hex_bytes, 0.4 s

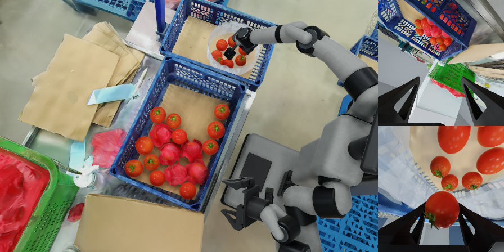R 274 1295 729, 35 92 19, -62 7 78, 62. L 104 897 21, -72 63 30, -1 43 -90, 89. Camera 1448, 0 97 25, 100 0 0

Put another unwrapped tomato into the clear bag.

8698119A27FA7F67FE55D80080080080080080002D
